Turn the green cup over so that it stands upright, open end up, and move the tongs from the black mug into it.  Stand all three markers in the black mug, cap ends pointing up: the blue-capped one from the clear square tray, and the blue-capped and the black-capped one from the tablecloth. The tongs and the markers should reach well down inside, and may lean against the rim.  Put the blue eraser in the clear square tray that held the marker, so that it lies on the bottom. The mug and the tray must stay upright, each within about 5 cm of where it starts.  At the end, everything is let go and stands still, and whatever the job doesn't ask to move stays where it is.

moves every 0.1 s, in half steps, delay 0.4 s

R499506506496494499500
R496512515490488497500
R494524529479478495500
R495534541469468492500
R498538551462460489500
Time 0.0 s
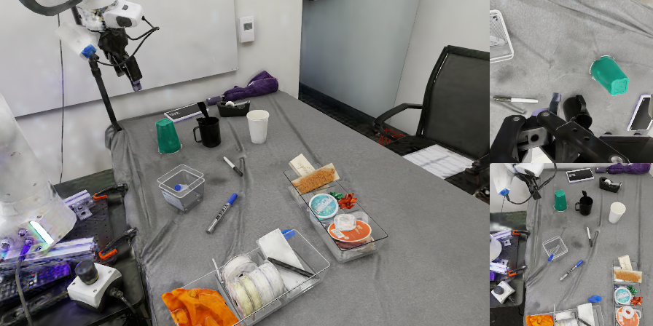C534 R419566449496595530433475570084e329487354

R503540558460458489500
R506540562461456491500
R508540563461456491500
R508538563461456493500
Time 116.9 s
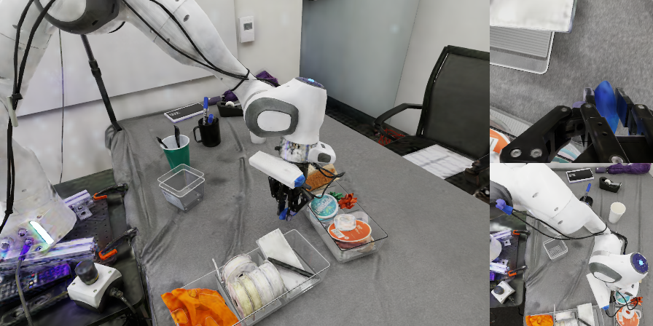C534 R516639392485598485430501572024e428506400

R379428530502460500490
R379430530502460500490
R379434532502460500490
R377436532504458499490
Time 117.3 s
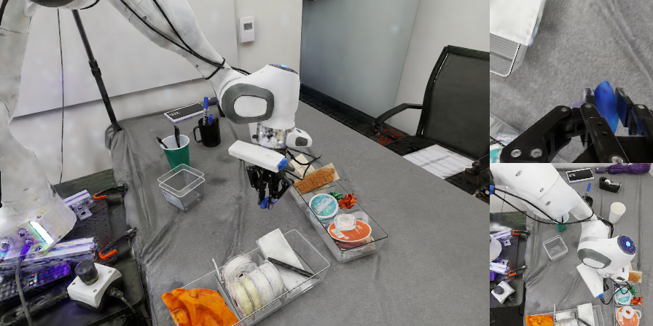C534 R505633396487597482420501560024e420496401

R377440534504458499490
R379442532504458501490
R377446532502458500490
R377452532502458500490
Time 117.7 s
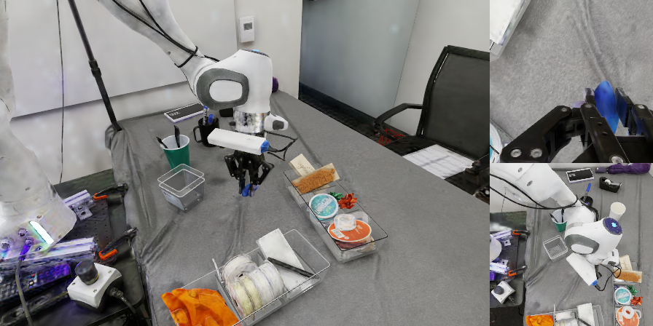C534 R493626400490597479411501546023e408487400

R379456532502460500490
R377466532504458499490
R377474530504458499490
R383482527502460498490
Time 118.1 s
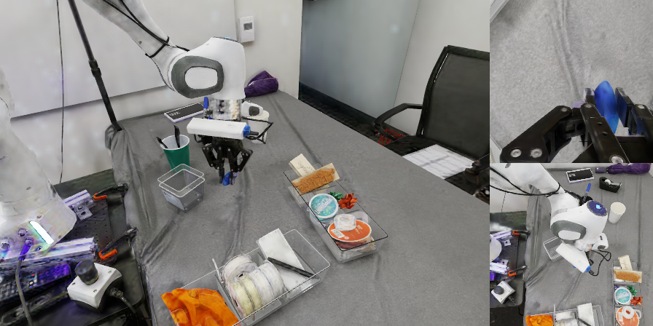C534 R480620406493597478404500529023e397480397

R405484516502468498490
R417490513502472498490
R429494509502474498490
R435498508502476498490
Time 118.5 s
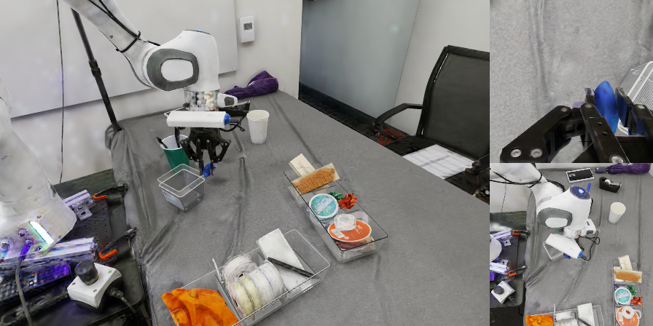C534 R466618412496597477401499512023e387476394

R439500508502478500490
R444498505502480500490
R452496502500482498490
R462494499500484498490
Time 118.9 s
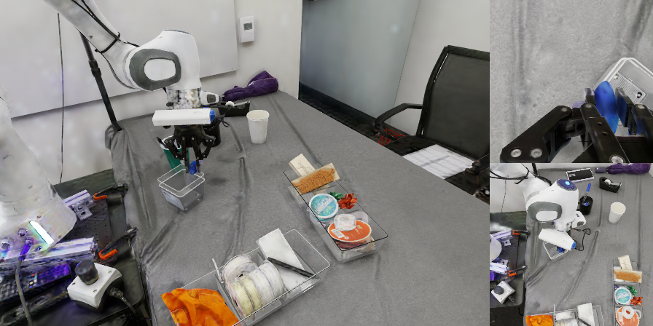C534 R458618415499597477400499502023e381474392

R464494499500486498490
R464494501502486498490
R462494501502486498490
R460496501500486498490
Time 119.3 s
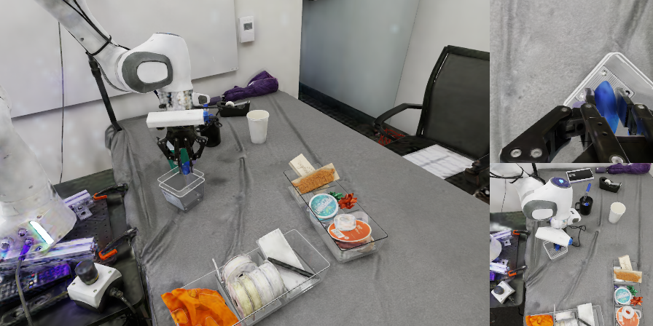C534 R454620416500597477400499495023e379474391

R466494498500488498490
R471492496500490498490
R475490493502492498490
R479490493502492498490
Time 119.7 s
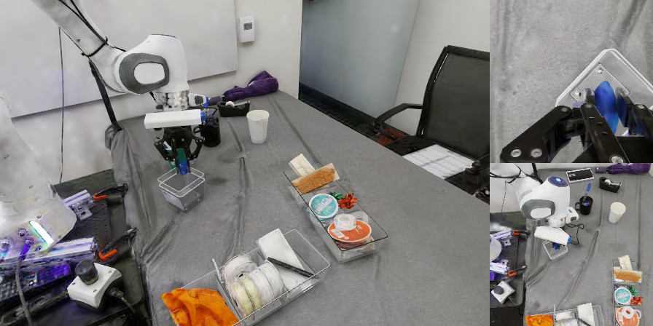C534 R452621417500597478400499493023e379474391

R479490493500492498490
R479490493500492498490
R481490494500494498490
R485490496
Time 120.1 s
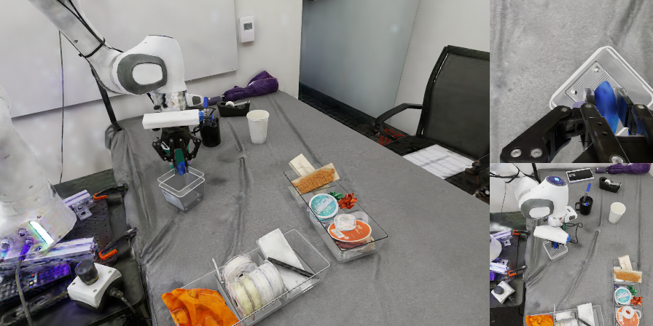C534 R451621418501597478400499491023e378473391

R494494497
R499496496
R504500498
R506504497
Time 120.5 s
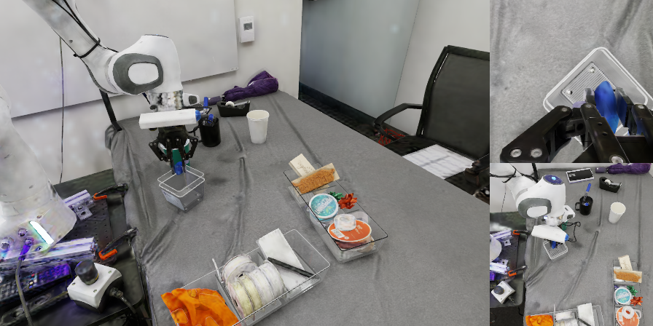C534 R448620417502597477401499488023e376473390

R504504498
R504504499
R504504501
R502504502
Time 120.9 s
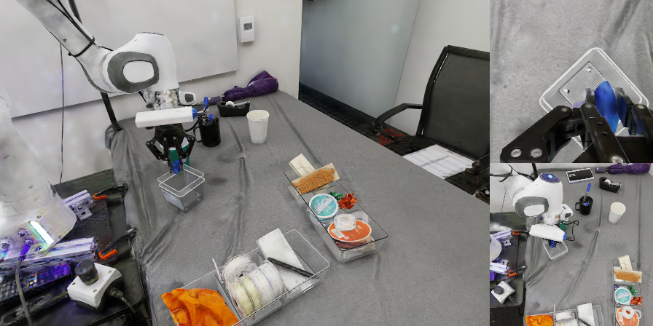C534 R447619417503597478401500488023e374473388

R502504502
R504504501
R504504501
R504502501
R506500501
R504500501
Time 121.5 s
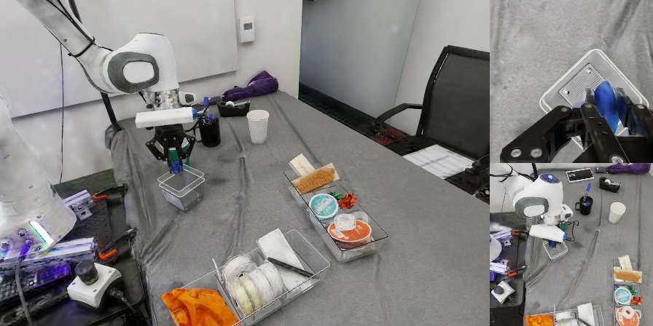C534 R447619417502597478401500488023e374473389

hold
hold
hold
hold
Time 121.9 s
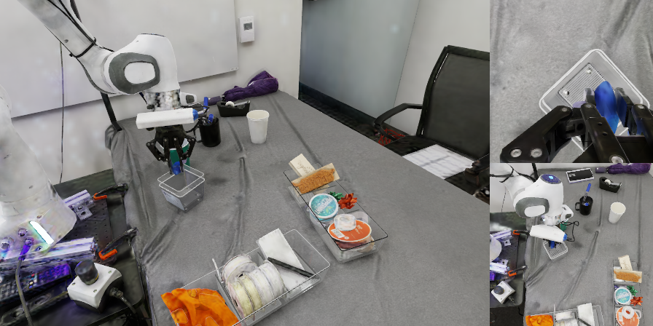C534 R448620417502597477401500488023e375473389

R500508502
R501518504
R501544506
R501568508
R499586506
R499594504
R500584502
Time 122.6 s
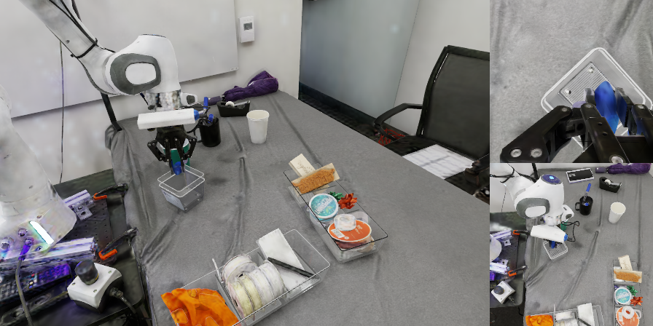C534 R448622417503598478401500487023e378474391

R504568501
R506550501
R508538499
R508522497
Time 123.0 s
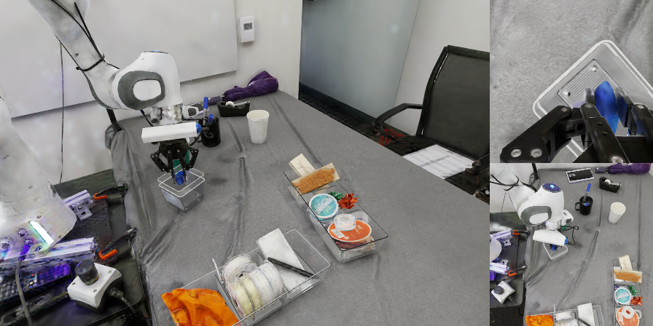C534 R447633418503598478401500486023e386476396

R506510497500506498490
R504502498
R504498498
R501498496500504498514
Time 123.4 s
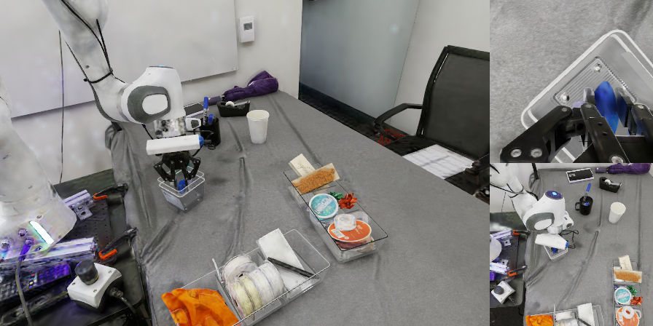C534 R448640419502597478401499486023e394479400

R501498496500504498508
R501498496500504498508
hold
hold
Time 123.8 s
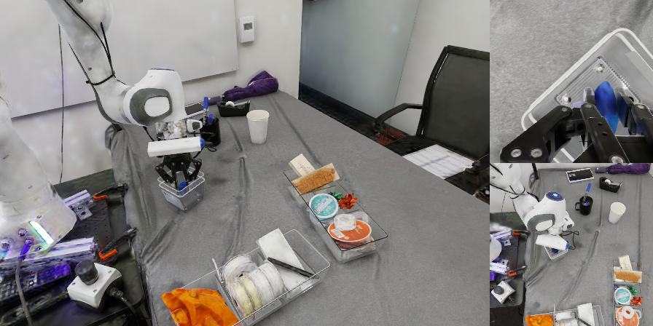C534 R448640419502597478401499487023e395480401

hold
R496498502
R496498502
hold
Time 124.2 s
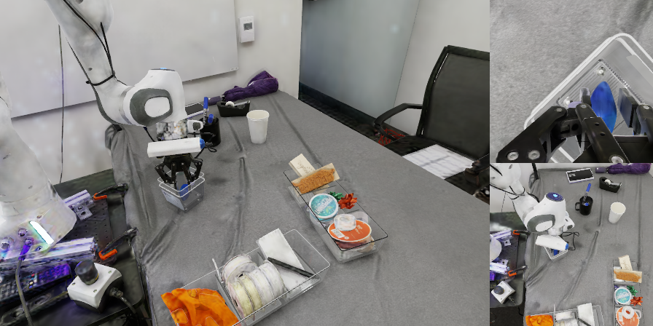C534 R449640418502597478401500489031e395480400

hold
hold
R498488498
R498476498
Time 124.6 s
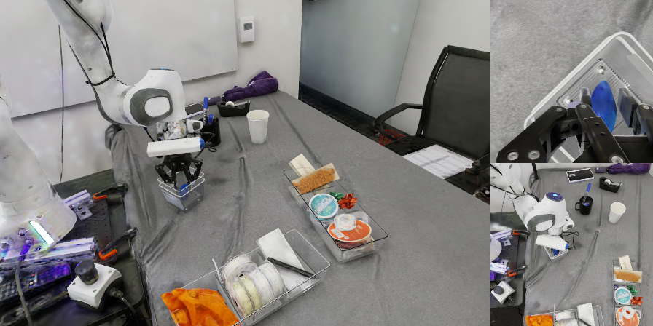C534 R448640418502597478401500489031e395480401

R498442498
R496410497
R492378497500500502514
R486356500500498502514
R480356501502496504530
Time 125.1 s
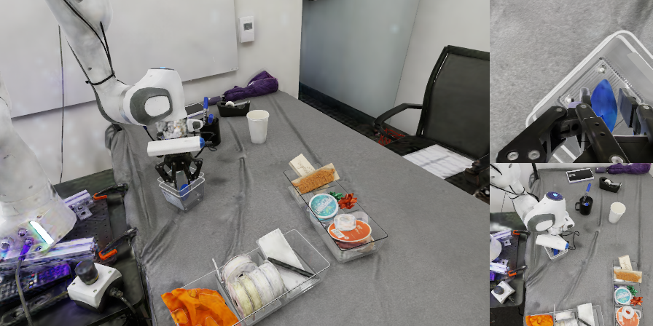C534 R450638418503597478401501489031e391478398

R474366499502496504522
R472396500503496506525
R472426500503496506520
R474458501503496508512
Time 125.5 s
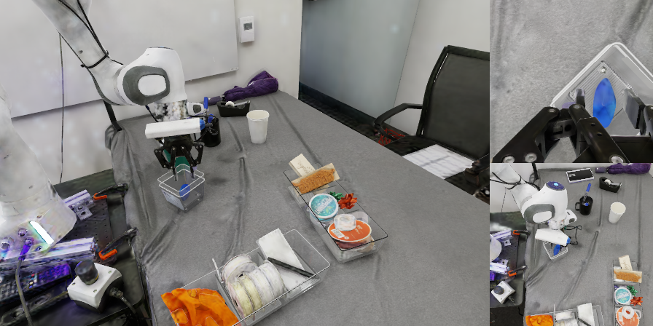C534 R452620418504597476400502490047e378474391

R476482501503496508500
R478494503503498508500
R480500503501498508500
R482500502501498508500
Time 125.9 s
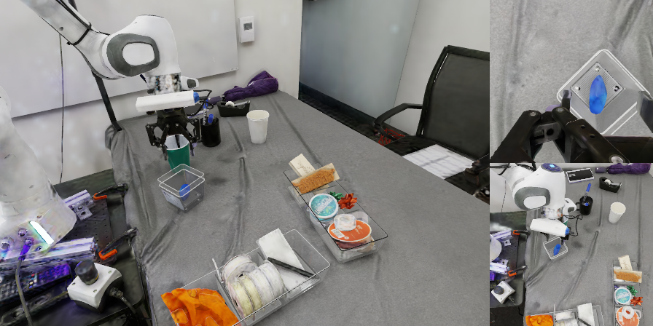C534 R451608418505597477401503490070e368472385

R482498504501498508500
R486498504501498506500
R492496501
R498496498
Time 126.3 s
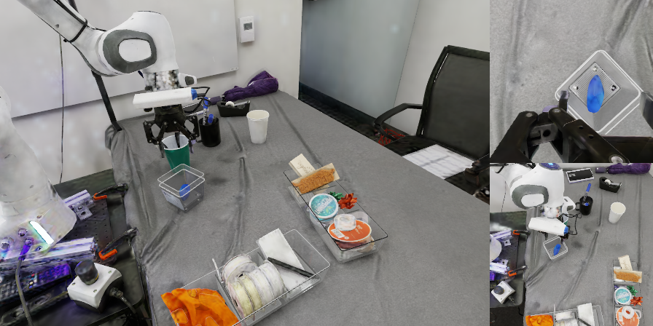C534 R450608418504597477401502490070e366472384

R501496496
R503498496
R504500498
hold
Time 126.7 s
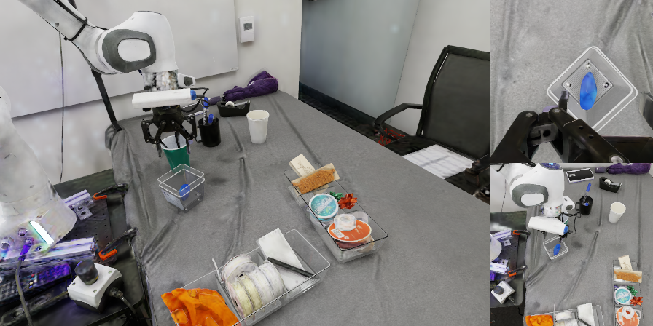C534 R448608419502597478401499489070e366472384

hold
hold
hold
hold
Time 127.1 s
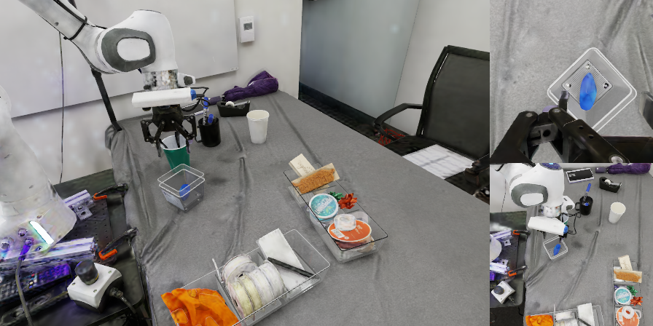C534 R448607418502597478401500489070e365472384

hold
hold
hold
hold
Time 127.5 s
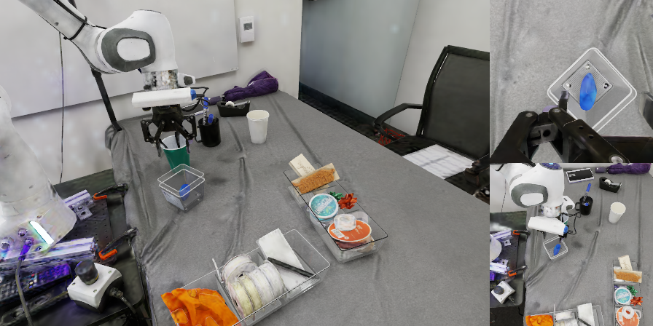C534 R448607418502597478401500489070e365472384

hold
hold
hold
hold
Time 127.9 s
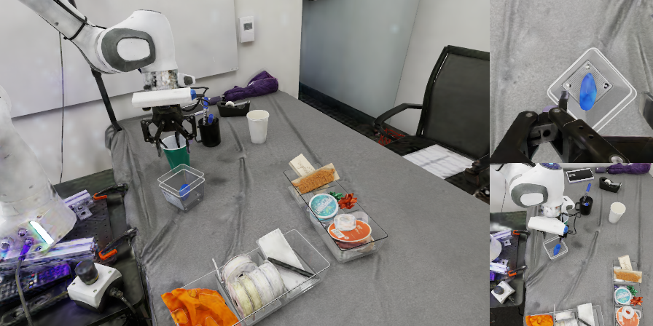C534 R448607418502597478401500489070e365472384

hold
hold
hold
hold
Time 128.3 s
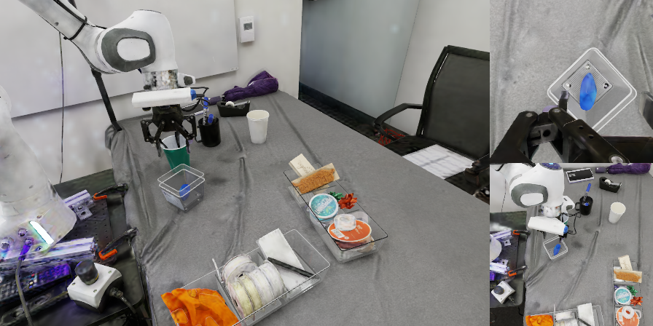C534 R448607418502597478401500489070e365472384

done
